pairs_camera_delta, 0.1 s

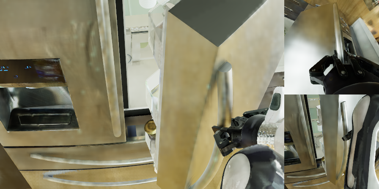R 169 67 906, -38 -5 92, -81 51 -30, 28. Camera 1414, 0 -50 -87

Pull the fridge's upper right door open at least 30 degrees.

position x=+0 y=-2 z=-2 rotation rx=+0.4 ry=-0.1 rz=+0.6 grip=-28
